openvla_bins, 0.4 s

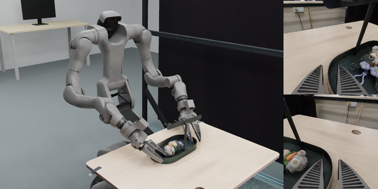R 95 304 1544, 77 64 -8, -36 32 -88, 39. L 288 240 1716, 20 81 -55, -97 8 -24, 38. Base. Camera 849, 0 -94 -34

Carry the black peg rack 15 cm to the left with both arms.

128 132 129 128 128 128 85 128 132 130 128 128 128 85 128 128 128
